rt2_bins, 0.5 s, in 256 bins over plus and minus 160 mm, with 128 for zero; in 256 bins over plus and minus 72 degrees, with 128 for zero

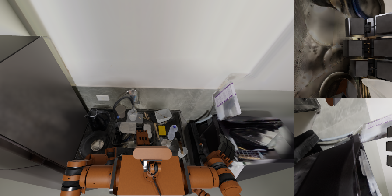R 245 -483 315, 79 -1 -61, 0 100 -3, 114, tips -129 -30 147, -227 -163 110, -205 -195 107, -176 -221 96. L 389 44 9, -22 13 -97, 56 83 -2, 10, tips -135 68 121, -115 86 113, -83 104 112, -59 127 101. Camera -120 35 1258, 68 -2 -74, 0 -100 3

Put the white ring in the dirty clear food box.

0 128 128 128 128 128 128 0 128 128 128 128 128 128 128 128 128 128 128 128 127 128 136 128 128 128 236 128 128 128 128 128 128 128 128 128 128 128 128
